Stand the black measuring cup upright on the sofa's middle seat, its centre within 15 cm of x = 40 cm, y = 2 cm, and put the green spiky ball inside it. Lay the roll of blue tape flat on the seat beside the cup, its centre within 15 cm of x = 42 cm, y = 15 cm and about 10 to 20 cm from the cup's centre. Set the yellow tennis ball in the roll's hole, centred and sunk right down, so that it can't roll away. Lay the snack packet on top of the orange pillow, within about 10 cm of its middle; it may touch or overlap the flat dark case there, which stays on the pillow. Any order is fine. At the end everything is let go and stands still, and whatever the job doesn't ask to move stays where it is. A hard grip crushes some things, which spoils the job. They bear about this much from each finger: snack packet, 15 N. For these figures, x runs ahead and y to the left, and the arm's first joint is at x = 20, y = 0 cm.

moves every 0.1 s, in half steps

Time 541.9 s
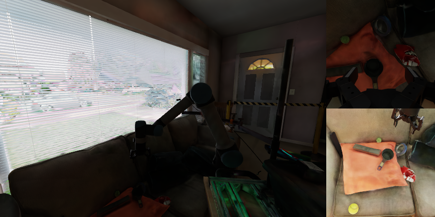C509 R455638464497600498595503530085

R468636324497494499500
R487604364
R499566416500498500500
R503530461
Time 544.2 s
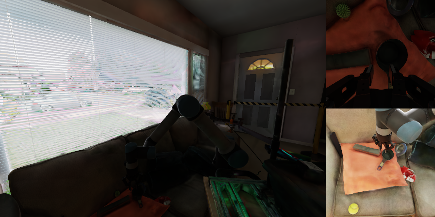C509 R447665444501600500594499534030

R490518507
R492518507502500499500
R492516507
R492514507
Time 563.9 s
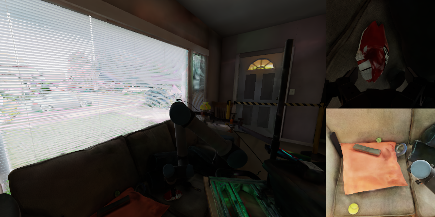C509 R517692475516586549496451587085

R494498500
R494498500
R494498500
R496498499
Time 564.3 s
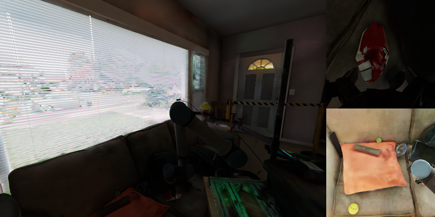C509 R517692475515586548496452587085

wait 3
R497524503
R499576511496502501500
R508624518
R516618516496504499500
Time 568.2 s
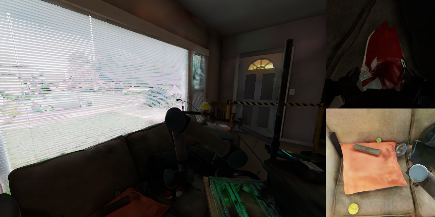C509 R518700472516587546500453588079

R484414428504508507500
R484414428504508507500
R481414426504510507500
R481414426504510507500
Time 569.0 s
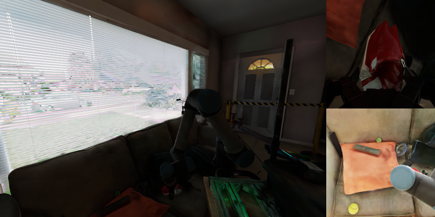C509 R513670445516586549514449585079

R485444452502506506500
R491474478
R497498499
R497498499
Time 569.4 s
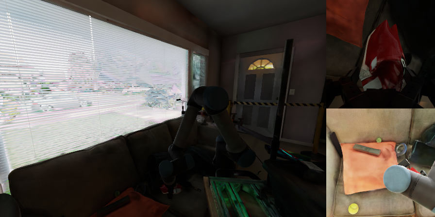C509 R512665441515586549516449584079

R497496499
R497498499
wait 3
R492500496
R471504488
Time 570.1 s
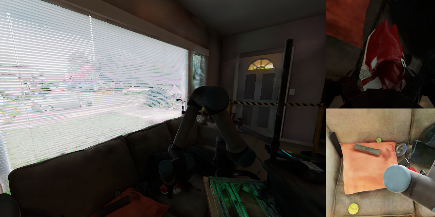C509 R511665441515586549517449584079

R443510478501502502500
R415518468
R393522458503504501500
R378526450
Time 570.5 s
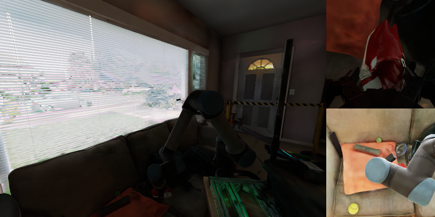C509 R494667434514586549519449584079

R369530444503504501500
R368534441
R370536438503504501500
R378536438502504499500
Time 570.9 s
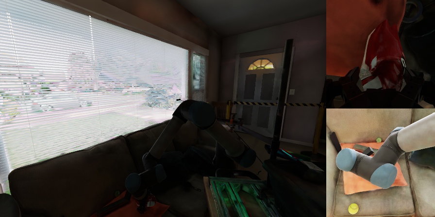C509 R469672423514586550521448583079

R389534438503506501500
R403534444
R419532450
R437528461502502499500
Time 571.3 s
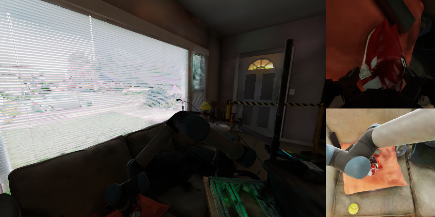C509 R451677413514585550524448582079

R457522469
R476518482
R491512492
R502510499
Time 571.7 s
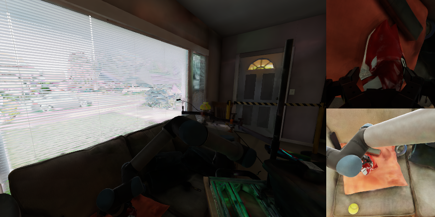C509 R446678410514585550524448582079

R504508501
R504508501
R504506501
R504506501
R503506501
R503504501
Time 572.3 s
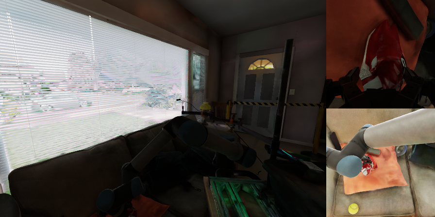C509 R446679410515585551524447581079

hold
hold
R500498500500500500506
R500496500500500500506
R498462501499502503506
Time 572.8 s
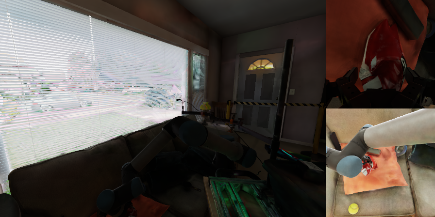C509 R446679410515585551524447581085

R498428501498504507500
R498408521492508515500
R501410544488512521500
R500414561485514526500
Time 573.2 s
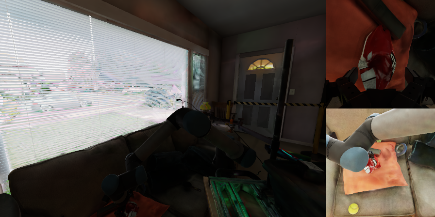C509 R447665414510588546533454582085

R501414565486516528500
R499444542491510519500
R498470520494506508500
R494492502
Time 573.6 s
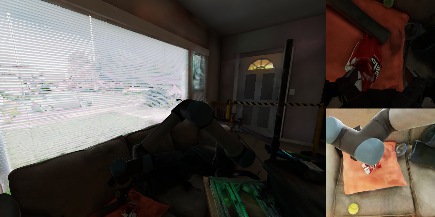C509 R447657421504591540542462582085

R496494501
R494492502
R494492502
R496494501
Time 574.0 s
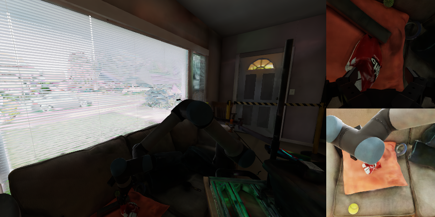C509 R447657421504592540542462583085

R498496501
R498496501
hold
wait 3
R492506507499500503500
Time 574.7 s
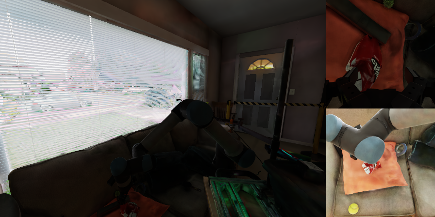C509 R447656421503592540542463583085

R467524527494506508500
R434550558488512516500
R410574589484518524500
R397586612482518529500
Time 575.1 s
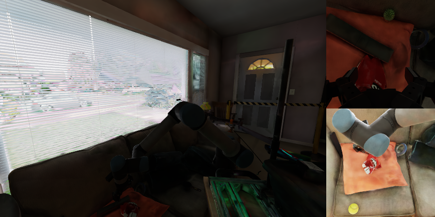C509 R434664433495594533552475581085

R395588627480520531500
R404584635481518533500
R422572627486516529500
R443558606491512524500
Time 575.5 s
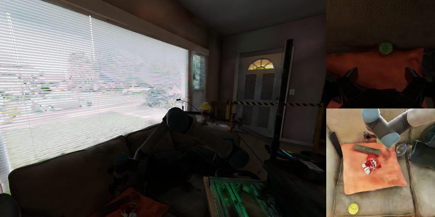C509 R416677456478595524564495576085

R469540568494508514500
R489524531498504507500
R502514506
R504512499
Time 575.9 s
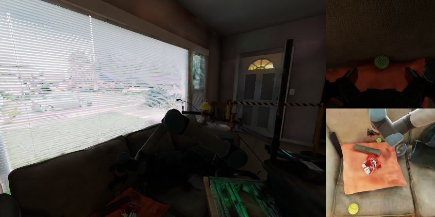C509 R413679463474594523566500575085

R506512498
R506512498
R506514498
R504508499
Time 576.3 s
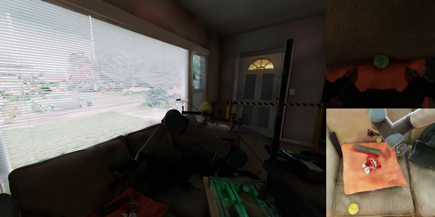C509 R414680463474594523566500575085

R501504497
hold
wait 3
R492532507
R479588519
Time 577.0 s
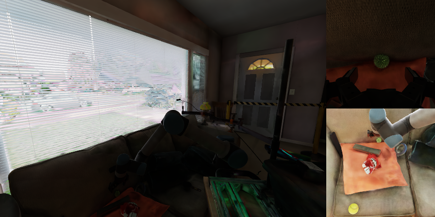C509 R413684463474594523566500575085

R474610525
R484572517
R494520508
hold
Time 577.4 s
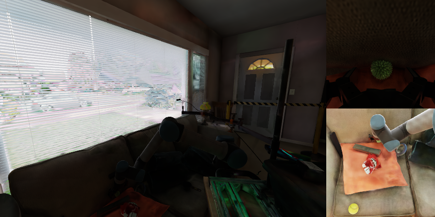C509 R410696465475594523566499575085

hold
R499498503
R499498503
hold
R499498503498500501460
R498498501498500501460
R498498501500500500460
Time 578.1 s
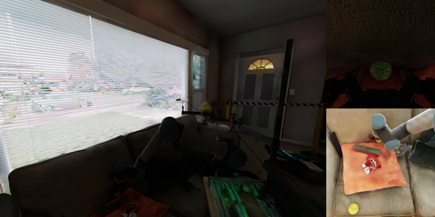C509 R410696466475594523566500575060

R500498500500500500460
R500498500500500500460
R499498498500500500460
R499498498500500500467
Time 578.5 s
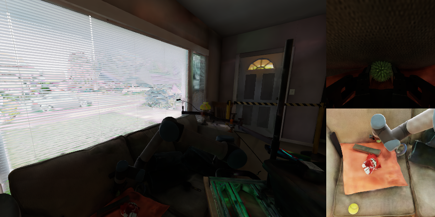C509 R410696466475594523567500575033

R499498498500500500467
R499500498500500500467
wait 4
R513466496498502501490
R526432490497506499490
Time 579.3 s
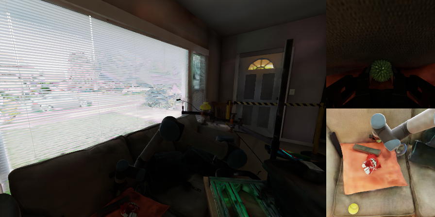C509 R412692465475594523567500574033

R543410497495514497490
R552416505492522496490
R538450509493516498490
R516478505497508499490
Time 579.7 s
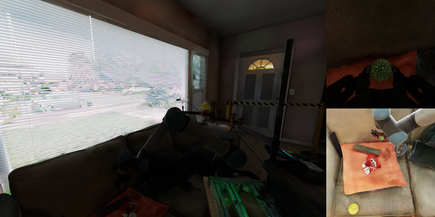C509 R419680465479595521574502567033

hold
hold
hold
hold
R508502506
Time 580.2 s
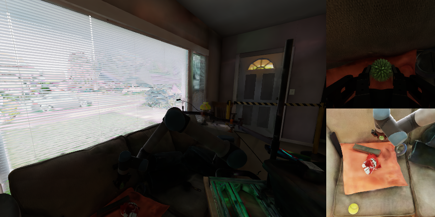C509 R419680465479595522574501567033

R529504520498504501490
R559506542496510499490
R592506559493516498490
R620504569492522496490
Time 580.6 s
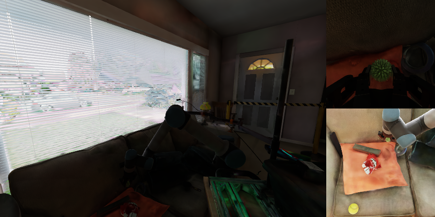C509 R432681473482596520579502562033

R646502572492524496490
R664498570492528496490
R678494562491528499490
R684488547491528499490
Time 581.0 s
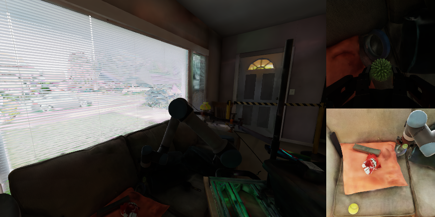C509 R463681485487598518588503547033

R686482532491528499490
R676478519491526497490
R657478507491524499490
R632480499493520498490
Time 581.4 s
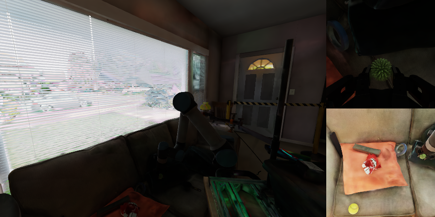C509 R494678488492599514595504532033

R601482494496516499490
R561486495496510499490
R525494499
R504498501
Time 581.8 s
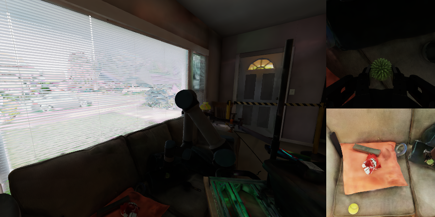C509 R505676487493599512596504527033

hold
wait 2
R512510511500504500490
R544534539497512499490
R586564567494522495490
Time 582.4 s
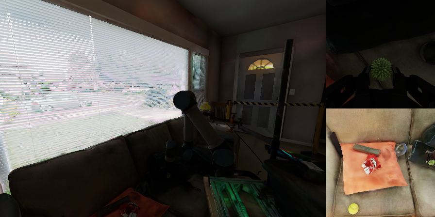C509 R509679491493599511597504522033

R628582582489530493490
R651584574487536492490
R657572554486538494490
R641552529486536496490
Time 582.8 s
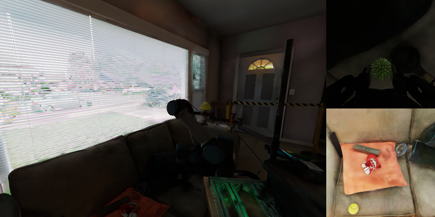C509 R535693504499600505600501499033

R612532509487528498490
R571518501491518499490
R532508496496508499490
R509504495
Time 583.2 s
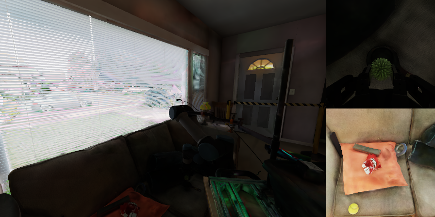C509 R547696505500600500599500488033

R503502495
R503502497
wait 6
R501516502
R501552504
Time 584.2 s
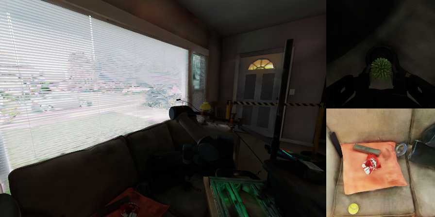C509 R548698505500600500599500489033

R503584503
R504580501
R503544501
R501512502
